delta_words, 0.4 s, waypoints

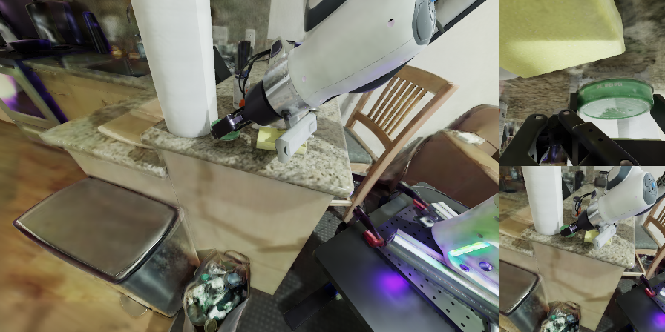R -43 212 373, -60 66 45, -61 -1 -79, 71. Camera 238, 4 66 75, 100 -6 0

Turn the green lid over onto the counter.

R right 12 up 27 near 3 tipaway 3 tipleft 2 close 40
